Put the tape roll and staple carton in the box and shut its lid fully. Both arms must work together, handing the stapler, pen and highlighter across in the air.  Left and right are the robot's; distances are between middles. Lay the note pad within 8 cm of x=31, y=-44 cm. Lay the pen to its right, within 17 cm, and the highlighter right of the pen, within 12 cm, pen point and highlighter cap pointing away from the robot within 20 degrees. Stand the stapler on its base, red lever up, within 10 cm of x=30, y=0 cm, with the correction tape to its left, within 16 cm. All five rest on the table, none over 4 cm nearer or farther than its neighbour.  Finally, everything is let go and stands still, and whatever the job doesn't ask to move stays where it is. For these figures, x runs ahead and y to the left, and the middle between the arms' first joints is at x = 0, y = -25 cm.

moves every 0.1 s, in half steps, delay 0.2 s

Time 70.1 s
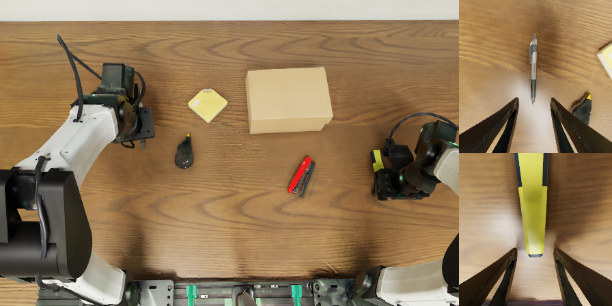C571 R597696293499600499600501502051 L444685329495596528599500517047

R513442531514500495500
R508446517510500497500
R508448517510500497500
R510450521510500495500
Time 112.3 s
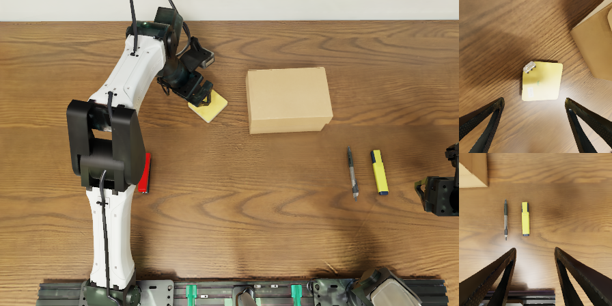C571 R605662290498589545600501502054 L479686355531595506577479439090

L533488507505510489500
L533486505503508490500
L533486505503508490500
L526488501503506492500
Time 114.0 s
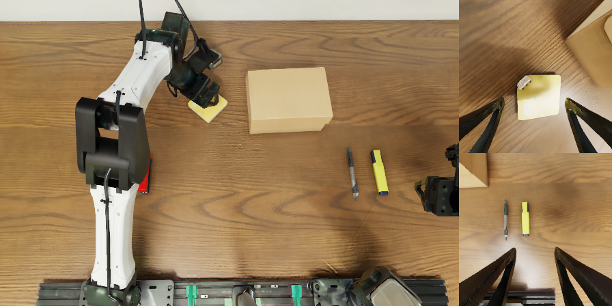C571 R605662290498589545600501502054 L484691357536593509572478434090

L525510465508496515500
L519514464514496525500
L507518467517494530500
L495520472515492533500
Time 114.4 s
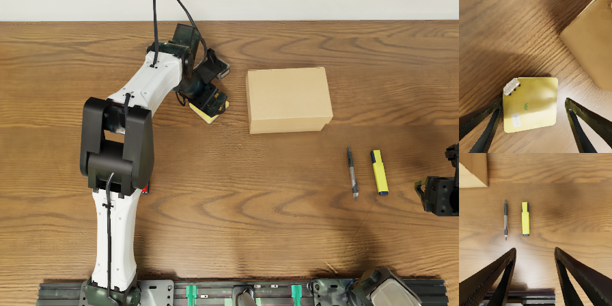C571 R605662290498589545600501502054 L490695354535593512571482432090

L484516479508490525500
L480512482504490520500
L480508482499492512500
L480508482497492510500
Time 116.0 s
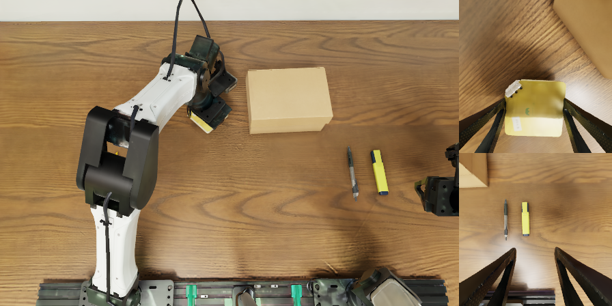C571 R605662290498589545600501502054 L488692346515598515575499434079

L515446535517502492490
L515446535517502492490
L515446535517502492490
L513452529515502492490
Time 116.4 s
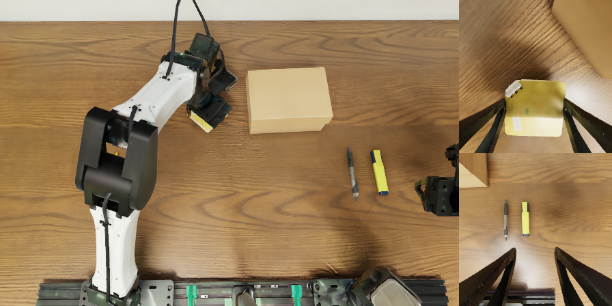C571 R605662290498589545600501502054 L488691346515598515575499434079

L510468519510502495490
L505486510
hold
L502506498
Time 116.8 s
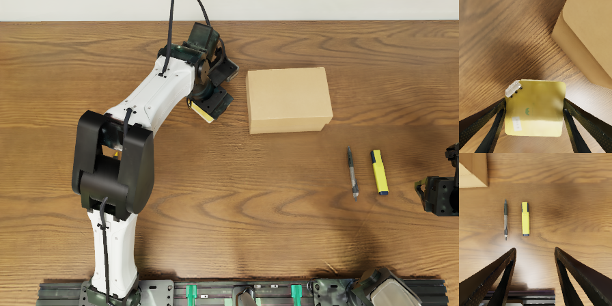C571 R605662290498589545600501502054 L490684350517596522575502434079

L502504498
L502506498
L502506498
L502506498
L500506498
L500506498
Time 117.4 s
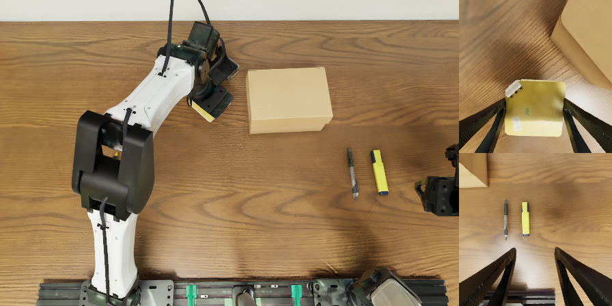C571 R605662290498589545600501502054 L490684350518596522575501434079

L500506498
L498504500
L498504500
L500504500
L500504500
L500504500
L498504500
L498504500
L506462495502490498490
L511418491502478496490
L514400479499470494490
L520388476504466496490
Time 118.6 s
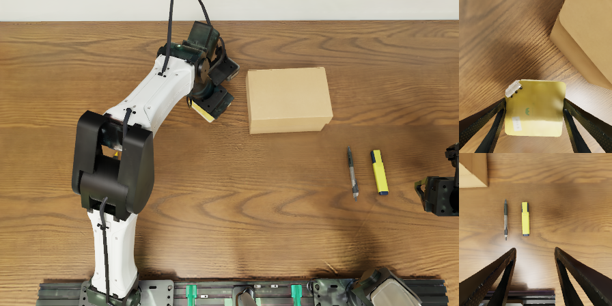C571 R605662290498589545600501502054 L490683349518596520575500434079

L521394470504464498490
L521408466500462498490
L522428458496462500490
L526440455496462502490
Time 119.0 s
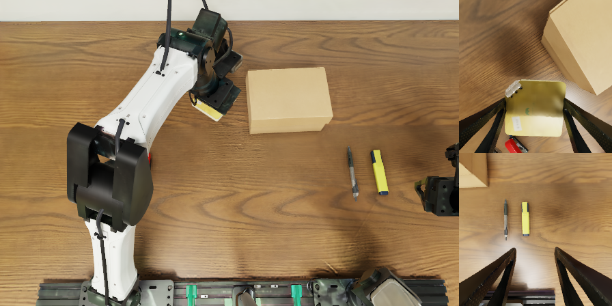C571 R605662290498589545600501502054 L494670344517597518583496445079

L533454451496464504490
L539462450497464506490
L544466452499464506490
L546466455503464506490
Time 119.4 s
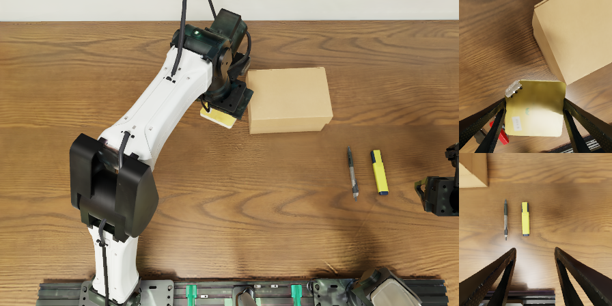C571 R605662290498589545600501502054 L499665335513598513590494458079

L548472459504464504490
L550478459506466503490
L550484461507466505490
L551488463507468505490
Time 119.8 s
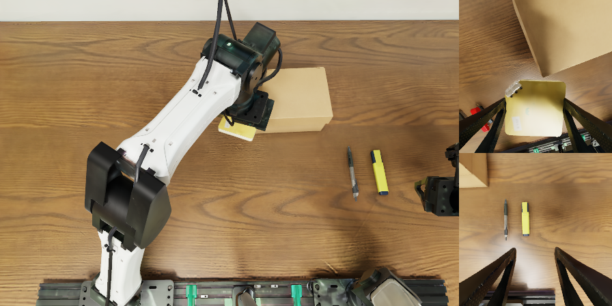C571 R605662290498589545600501502054 L509663327509599511595495470079

L551498467507468505490
L549512469507470507490
L549526469505470508490
L551538471505472510490
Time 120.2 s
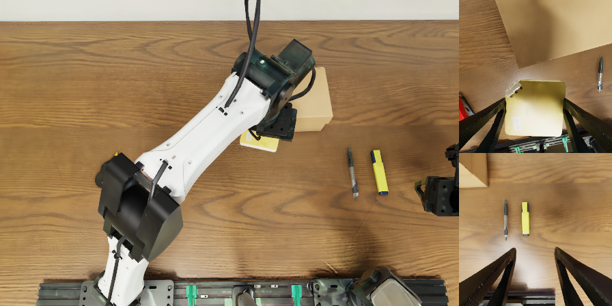C571 R605662290498589545600501502054 L520662319508599514598495480079

L552544475505472510490
L552542479509474509490
L552542481511476509490
L552542481511476509490
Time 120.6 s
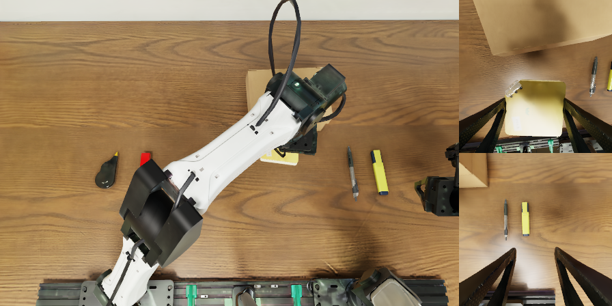C571 R605662290498589545600501502054 L530666313505599515599497489079

L551546483513478507490
L549550483513478507490
L547552483515480509490
L547552485515482509490
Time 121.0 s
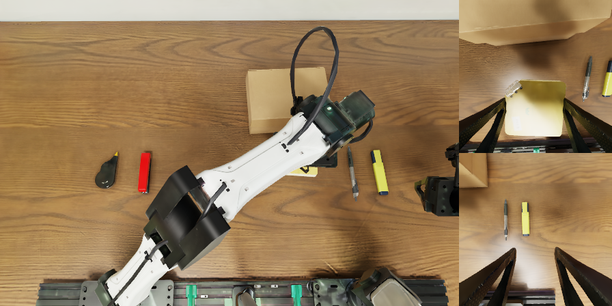C571 R605662290498589545600501502054 L541672308503598518600498496079

L545556490517488508490
L543560492519494506490
L524570502517496506490
L503580510513496509490
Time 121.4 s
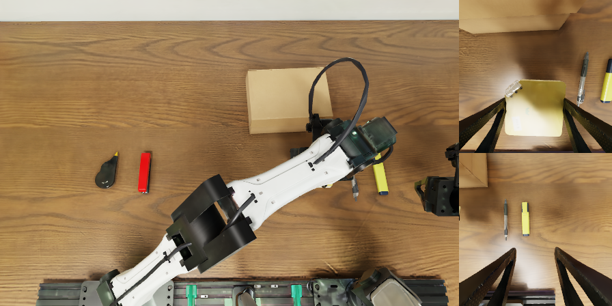C571 R605662290498589545600501502054 L551680304501597523600498500079

L481582514507496513490
L471586513504494518490
L469572511502494516490
L471556511503494514490
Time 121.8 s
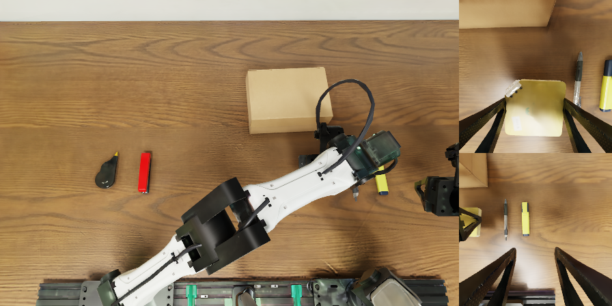C571 R605662290498589545600501502054 L556688304505596528600495499079

L471540509503496514490
L473534507503496512490
L471532507503496514490
L470532505503496514490
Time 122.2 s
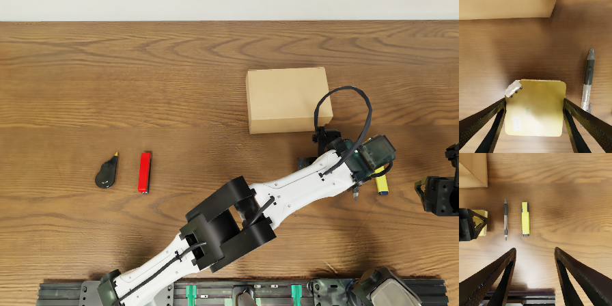C571 R605662290498589545600501502054 L556692305504596528600496500079

L471530507503496514514
L471530507503496514513
L476524506503496512511
L482518506503496508500
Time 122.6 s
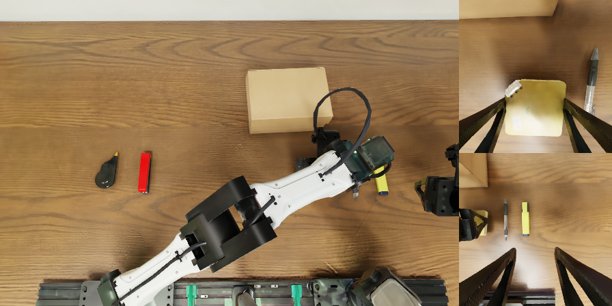C571 R605662290498589545600501502054 L555693305502596528600498500084

L488510503
L490510501
L505468506502498496500
L517426510503500490500
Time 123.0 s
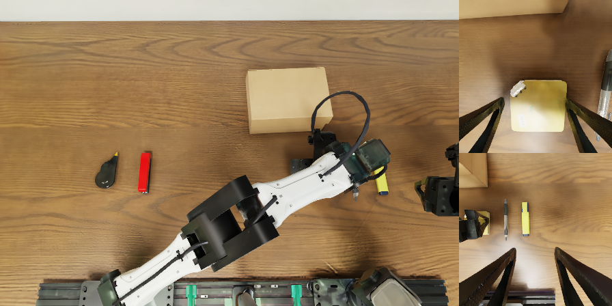C571 R605662290498589545600501502054 L553696305498595530600502500090

L519410510505500487500
L525400512507500485500
L517414504503500490500
L514424503503500492500
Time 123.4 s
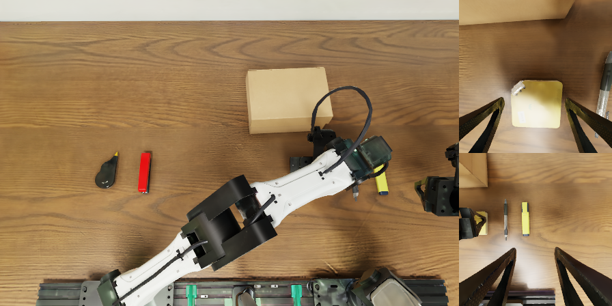C571 R605662290498589545600501502054 L552693305496596529600504501090

L512436503503500492500
L514448503503500490500
L517454504505500489500
L518456504505500489500
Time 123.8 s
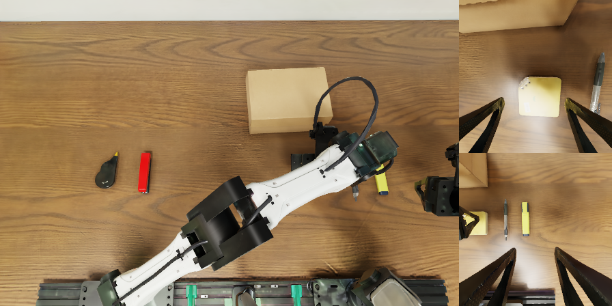C571 R605662290498589545600501502054 L551688305494596528600506501090

L518456504505500487500
L518458504505500487500
L516460502503500490500
L516460502503500490500
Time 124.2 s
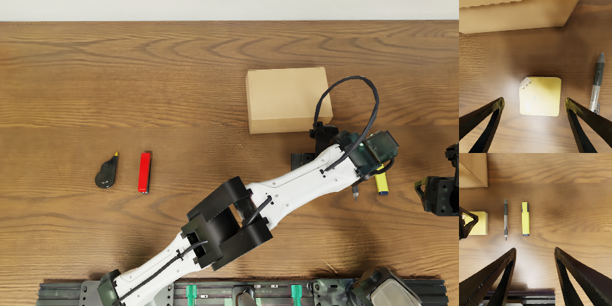C571 R605662290498589545600501502054 L551687305494596528600506501090

L514464503503502490500
L508476499501502494500
L504482496
L502492496
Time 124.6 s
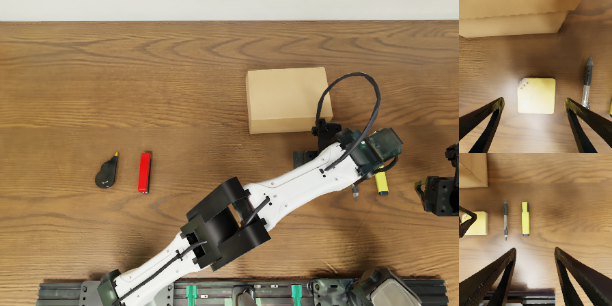C571 R605662290498589545600501502054 L553684306497595530600503502090

L504498496
L502500496
hold
hold
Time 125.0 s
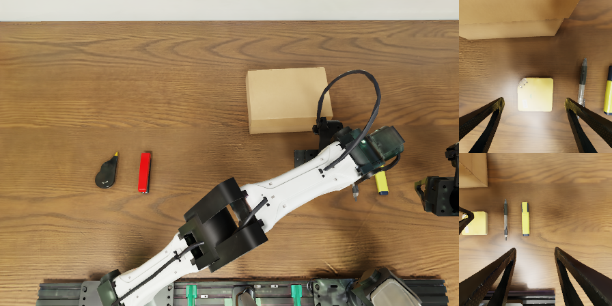C571 R605662290498589545600501502054 L553682306498595530600502502090

hold
hold
hold
hold
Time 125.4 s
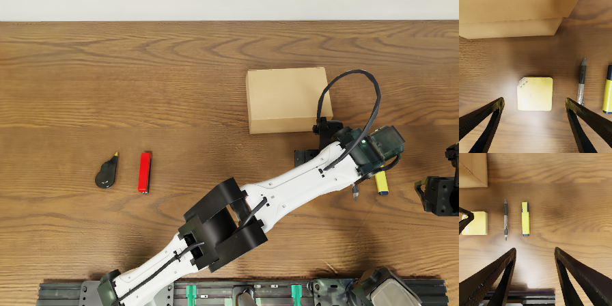C571 R605662290498589545600501502054 L553682306498595530600501501090

hold
hold
hold
hold
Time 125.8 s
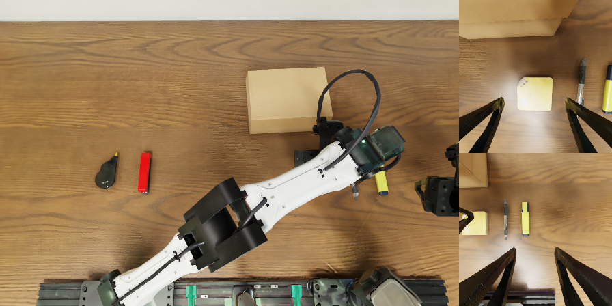C571 R605662290498589545600501502054 L553682306498595530600501501090

hold
hold
hold
hold
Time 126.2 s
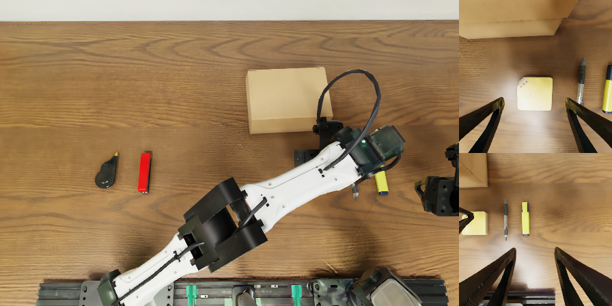C571 R605662290498589545600501502054 L553682306498595530600501501090

done
